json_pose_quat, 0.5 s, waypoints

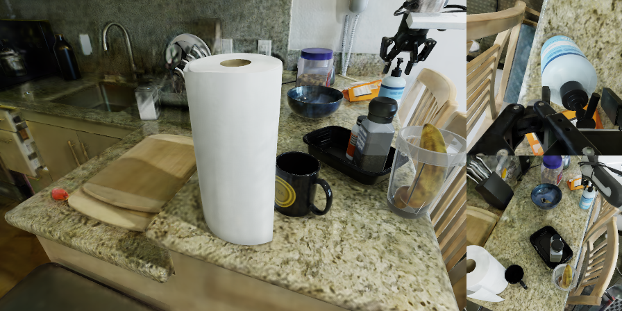R 641 -340 147, 12 -6 -99, 69 72 4, 58. Camera 270 566 373, 68 -51 -53, -60 -80 -2
{"arm": {"position": [0.641, -0.340, 0.147], "rotation": [0.068, 0.375, 0.924, -0.006], "gripper": 0.058}}

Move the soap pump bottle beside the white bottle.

{"arm": {"position": [0.640, -0.341, 0.147], "rotation": [0.068, 0.379, 0.923, -0.009], "gripper": 0.006}}
